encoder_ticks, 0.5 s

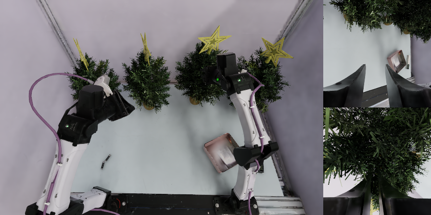R joints 16 117 140 -61 7 102, 514 -145 366, 79 10 -61, -62 4 -79, 12. L joints -17 75 101 -60 7 -36, 299 176 386, 76 -36 -54, 0 -83 55, 37. Camera -82 33 980, 55 2 -84, 2 -100 -1
2227,3379,3642,1354,2129,3203,12,1860,2896,3193,1370,2133,1643,37

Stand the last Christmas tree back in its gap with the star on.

2226,3379,3638,1350,2127,3204,0,1860,2896,3193,1370,2133,1643,37
